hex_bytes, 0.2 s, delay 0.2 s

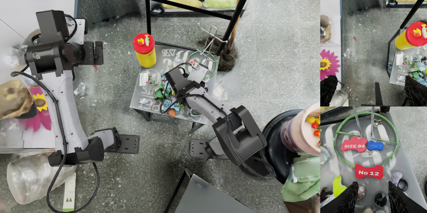R 119 928 306, 33 78 53, 86 -3 -50, 44. L -258 664 319, 1 89 46, 100 1 -3, 94. Camera 982, -3 98 21, 100 3 0

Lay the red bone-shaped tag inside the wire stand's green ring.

7FD80582F7F380580B8A1800800800800800800000
